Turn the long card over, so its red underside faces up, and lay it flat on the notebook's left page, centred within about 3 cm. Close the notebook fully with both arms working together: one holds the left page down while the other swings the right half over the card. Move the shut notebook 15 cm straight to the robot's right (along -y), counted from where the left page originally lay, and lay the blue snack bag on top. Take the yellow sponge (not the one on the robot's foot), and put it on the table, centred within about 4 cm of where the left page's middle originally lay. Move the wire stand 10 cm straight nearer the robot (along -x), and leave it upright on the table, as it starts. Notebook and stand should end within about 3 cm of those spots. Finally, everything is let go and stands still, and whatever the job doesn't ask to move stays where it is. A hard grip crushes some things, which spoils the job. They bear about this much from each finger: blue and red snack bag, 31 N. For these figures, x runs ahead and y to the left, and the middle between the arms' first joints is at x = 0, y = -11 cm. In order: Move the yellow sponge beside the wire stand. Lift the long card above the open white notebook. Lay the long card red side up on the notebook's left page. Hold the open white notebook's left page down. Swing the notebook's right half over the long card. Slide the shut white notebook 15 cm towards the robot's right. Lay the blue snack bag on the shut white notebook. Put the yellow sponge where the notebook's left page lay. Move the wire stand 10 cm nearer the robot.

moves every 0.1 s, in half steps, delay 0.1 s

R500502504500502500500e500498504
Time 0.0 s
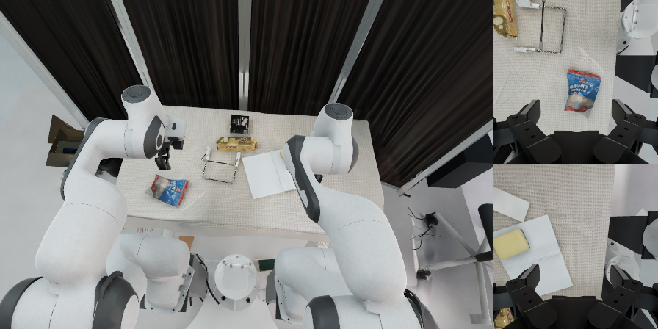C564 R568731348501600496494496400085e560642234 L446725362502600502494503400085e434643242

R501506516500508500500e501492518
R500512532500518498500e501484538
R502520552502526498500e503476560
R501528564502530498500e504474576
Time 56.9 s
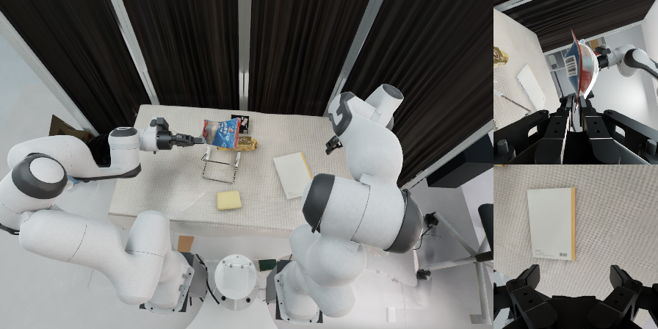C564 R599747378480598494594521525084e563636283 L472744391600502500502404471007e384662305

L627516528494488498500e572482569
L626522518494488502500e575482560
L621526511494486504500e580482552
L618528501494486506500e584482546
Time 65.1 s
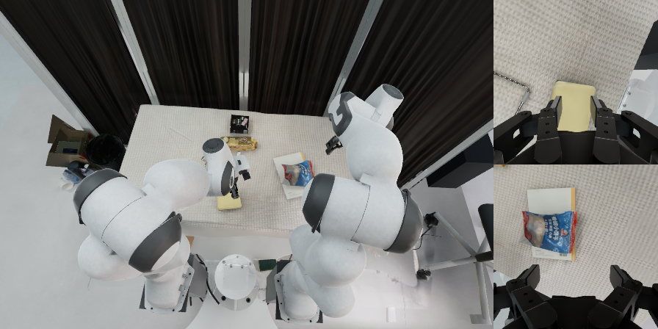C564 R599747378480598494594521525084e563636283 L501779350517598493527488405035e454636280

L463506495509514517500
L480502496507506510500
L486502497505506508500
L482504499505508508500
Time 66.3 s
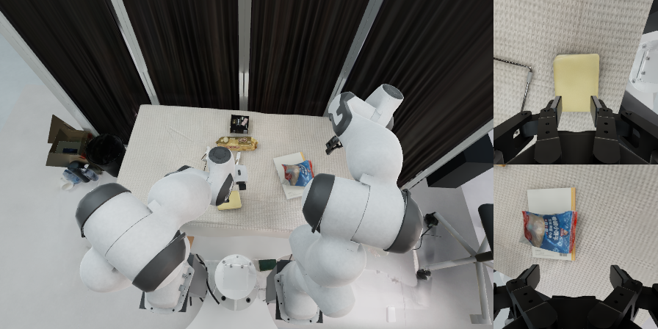C564 R599747378480598494594521525084e563636283 L491781348500600500510500401035e456637273

hold
hold
L500512500500500502540
L504522502500502500540
L508530501500502500540
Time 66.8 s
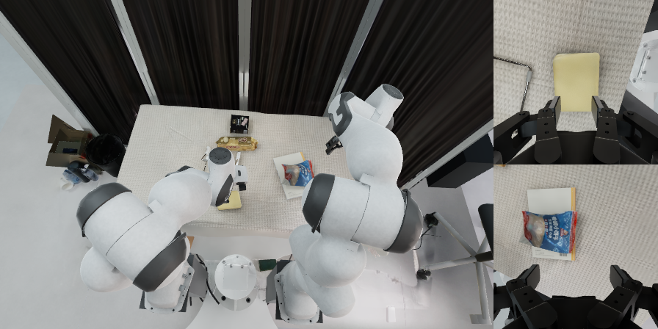C564 R599747378480598494594521525084e563636283 L491782348499600501510501401042e456637275

L506530504500502498539
L506528502500502500530
L508526501500502500522
L506528502500502500514
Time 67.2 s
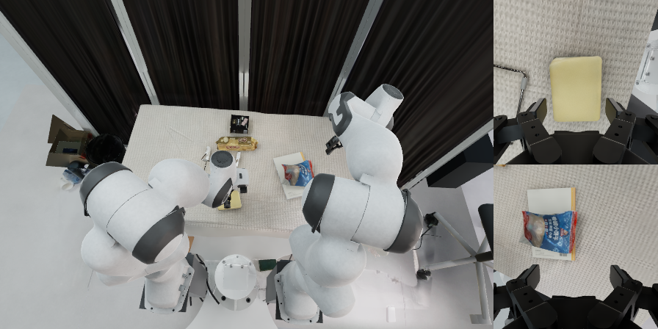C564 R599747378480598494594521525084e563636283 L492788348499600501508501400079e452637289

L506528504500502500506
L506530504
L504528504
L502526502
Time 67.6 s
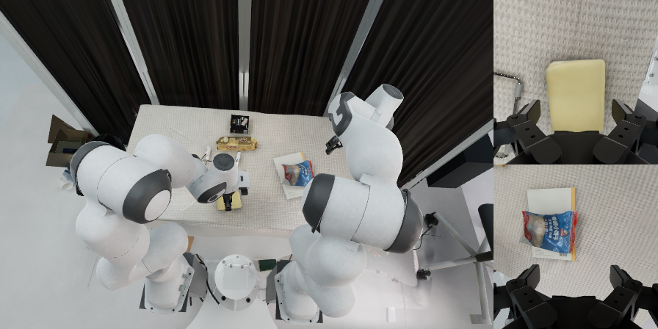C564 R599747378480598494594521525084e563636283 L493793348499600500508500400085e445639302

L502512502
L500510502
L500512500
L500518500
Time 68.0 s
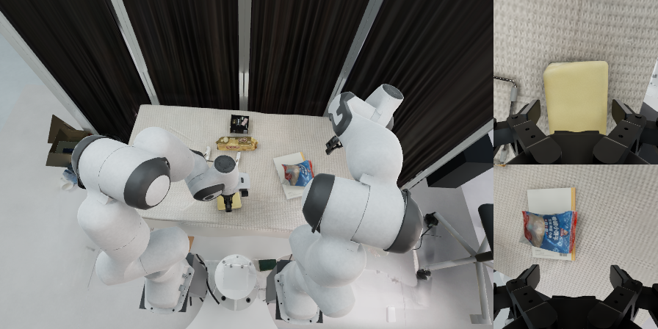C564 R599747378480598494594521525084e563636283 L493796348499600501507501400085e444641308

L502518502
L502516504
L502510502
L500504500
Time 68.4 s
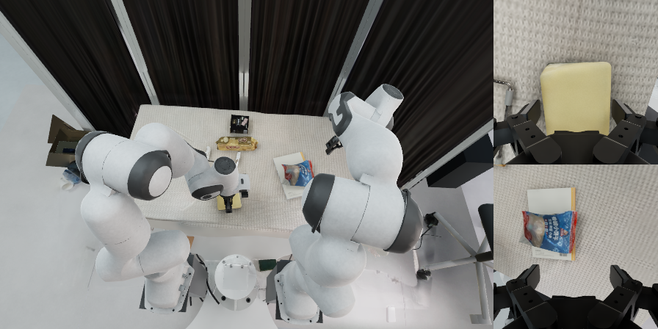C564 R599747378480598494594521525084e563636283 L493799348499600500508501400085e443643313

hold
hold
hold
L498502500500500500460
L498502500500500500460
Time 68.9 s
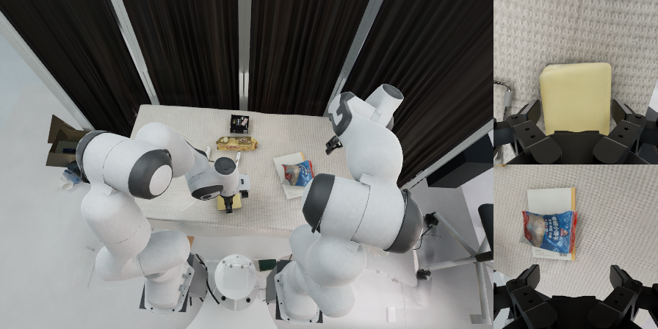C564 R599747378480598494594521525084e563636283 L493799348499600500508501400082e444643313

L500502500500500500460
L502500500500500500460
L502500500500500500460
L500500500500500500460
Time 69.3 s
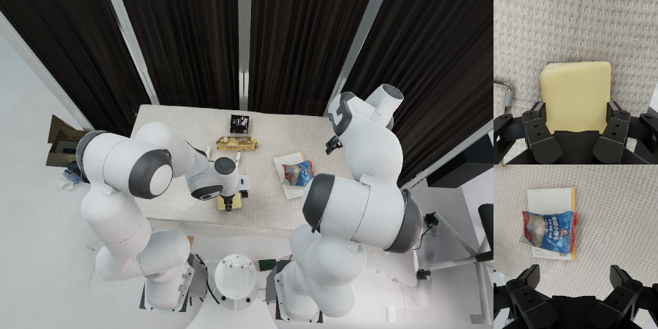C564 R599747378480598494594521525084e563636283 L493799348499600501507501400063e444643313

L500500500500500500460
L500500500500500500460
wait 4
L500474500
L502446500
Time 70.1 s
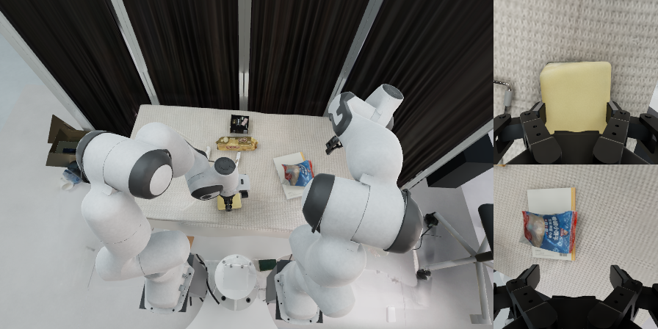C564 R599747378480598494594521525084e563636283 L494799348500600500508500400063e444643311

L512438505
L529450506500498502490
L555474510
L556490518498496500490
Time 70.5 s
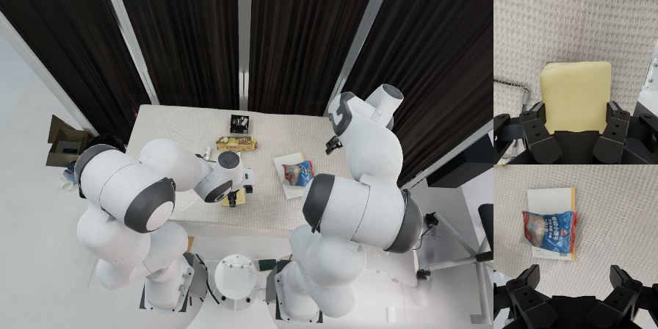C564 R599747378480598494594521525084e563636283 L499788349500600502508502400062e448638299

L558504522496494500490
L558504524
L558498530500496502490
L557498532502494502490
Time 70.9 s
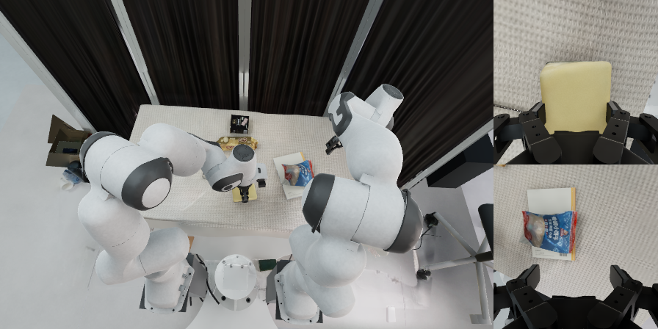C564 R599747378480598494594521525084e563636283 L513788354500600500512500401062e446643311

L547502542500494502490
L544502547500494502490
L538500553500492500490
L534500555500492500490
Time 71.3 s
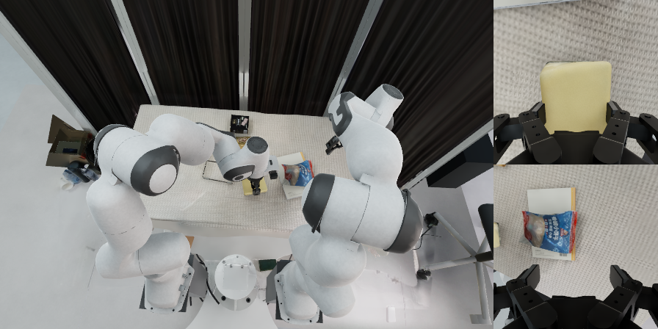C564 R599747378480598494594521525084e563636283 L521788362500600500516500401062e448647319

L531500558498492502490
L529500560498492502490
L526508556500492502490
L520516547500494500490
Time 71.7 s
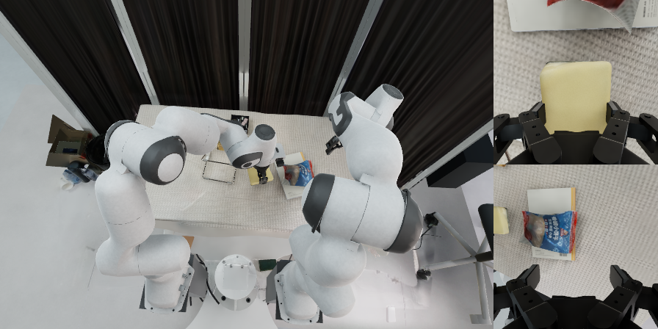C564 R599747378480598494594521525084e563636283 L528788374500600500523500403062e450652326

L512514525
L507518513500498500490
L502522506
L504528506
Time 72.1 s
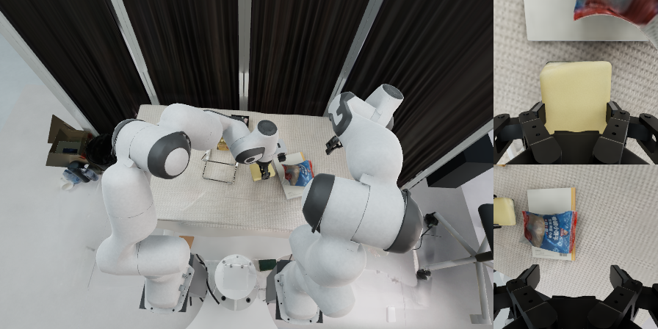C564 R599747378480598494594521525084e563636283 L530792379499600500525500403062e452656331

L504516506
L500510506
L502510502
L500516500
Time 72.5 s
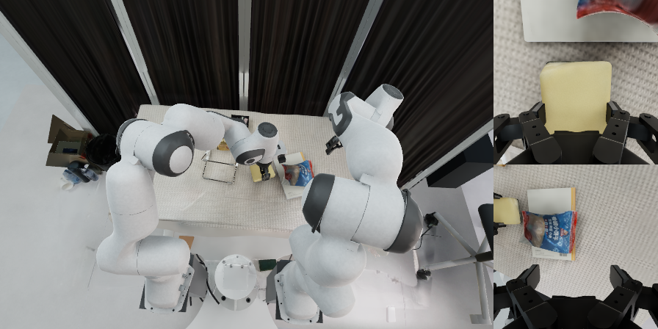C564 R599747378480598494594521525084e563636283 L530796380499600500525500403062e453659333

L502514502
L500512502
L502512502
L502508502
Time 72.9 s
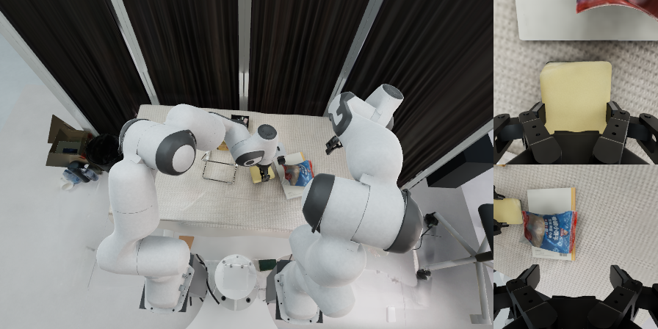C564 R599747378480598494594521525084e563636283 L530799380499600500525500403062e454660335

hold
hold
hold
L500496500500500500523
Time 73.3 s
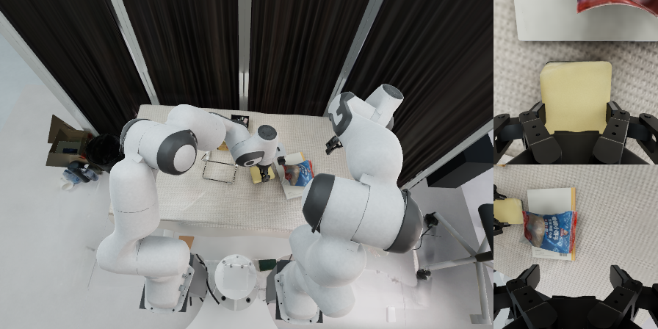C564 R599747378480598494594521525084e563636283 L530799380500600500525500403062e454661335

L500494500500500500523
L500494500500500500523
L500496498500500500517
L498476498500500500509
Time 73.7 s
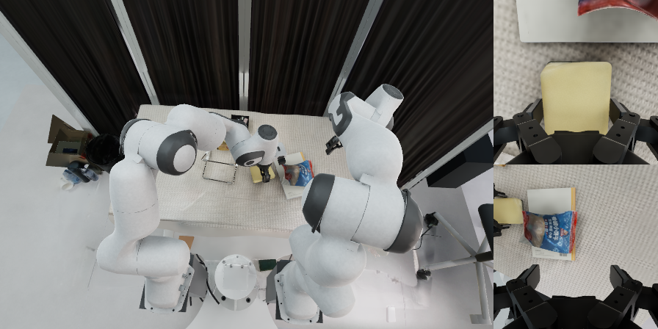C564 R599747378480598494594521525084e563636283 L530799380500600500525500403080e454660334

L498454498
L494428498
L490420497
L486416495
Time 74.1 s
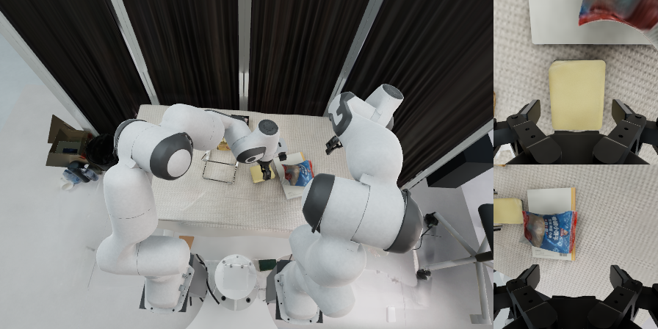C564 R599747378480598494594521525084e563636283 L530786380500600501525501403085e452654327

L484414497
L484414497
L486414497
L490450497
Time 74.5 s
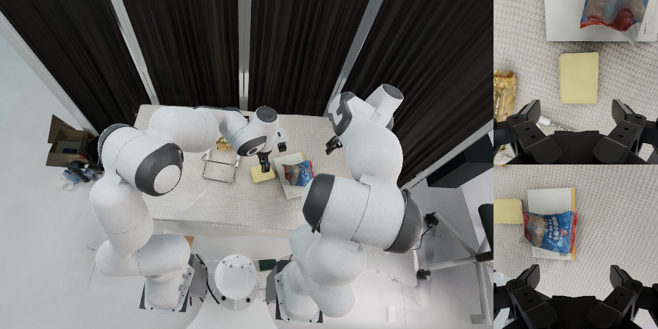C564 R599747378480598494594521525084e563636283 L527771381500600501525501403085e449646318

L496484494
L502510496
L502506500
hold
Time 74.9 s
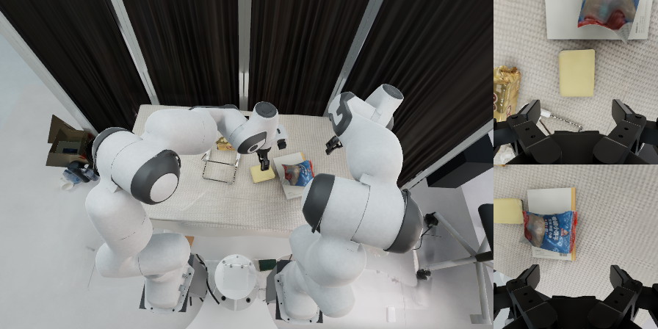C564 R599747378480598494594521525084e563636283 L527767380500600500525500403085e449644313

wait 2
L494500502e500500498
L482498503500504502500e499496492
L462498505498510502500e499490482
L444498504498514502500e498486470
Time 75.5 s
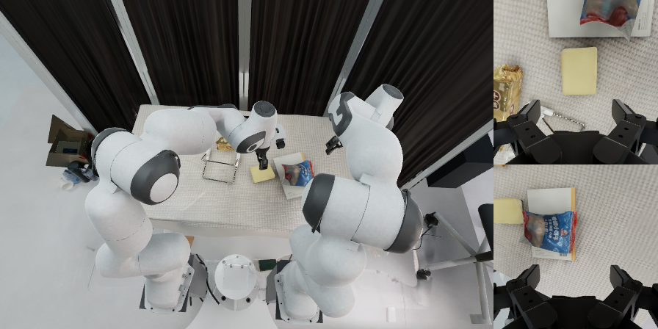C564 R599747378480598494594521525084e563636283 L524767381499600500523501403085e449643312

L432496505498518502500e497484462
L424494506498520502500e497482456
L420492504498520500500e498482454
L416490503498520498500e498484450
